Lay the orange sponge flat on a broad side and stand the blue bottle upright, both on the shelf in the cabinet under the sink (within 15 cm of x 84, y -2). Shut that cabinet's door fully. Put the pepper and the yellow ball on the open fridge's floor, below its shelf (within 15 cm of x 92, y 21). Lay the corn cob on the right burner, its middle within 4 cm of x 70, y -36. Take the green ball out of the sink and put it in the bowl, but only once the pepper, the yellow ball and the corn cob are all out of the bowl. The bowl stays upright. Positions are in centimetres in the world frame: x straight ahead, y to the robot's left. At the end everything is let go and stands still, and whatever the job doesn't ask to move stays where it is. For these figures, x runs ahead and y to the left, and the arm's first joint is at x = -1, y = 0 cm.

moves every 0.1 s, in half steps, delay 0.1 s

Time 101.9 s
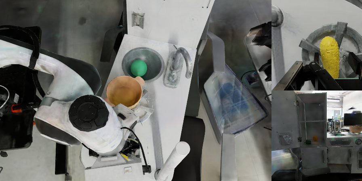C563 R488685294511599499401511490053e371593336

R496492507
R496492507
R495492506
R496492505
R497494503
R499496502
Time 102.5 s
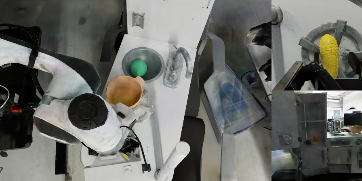C563 R487684295511599499401510490053e371591337

hold
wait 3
R501488498
R501476498500504500500
R501446498500510500500
R501422498502514501500
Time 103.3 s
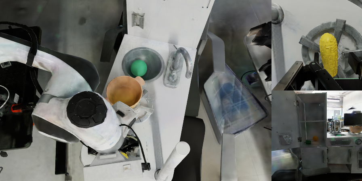C563 R487682295511599499401511490053e370590337

R500390513502522501500
R500368528502528504500
R504386554502530504500
R509414576502528507500
R510446587502526507500
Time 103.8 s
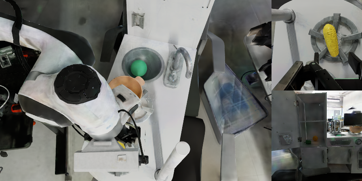C563 R489662301513599498401513504053e368583341

R506476568502520507500
R504492566500520506500
R501500567500520506500
R501502577500520506500
R501498564499516504500
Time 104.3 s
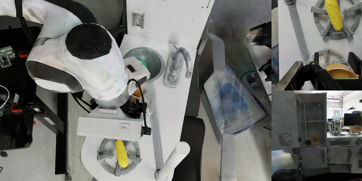C563 R493659316512599499402512516053e369580347

R503496568497516503500
R504496569497518503500
R509496576497520503500
R508498559496518502500
R509498560496518502500
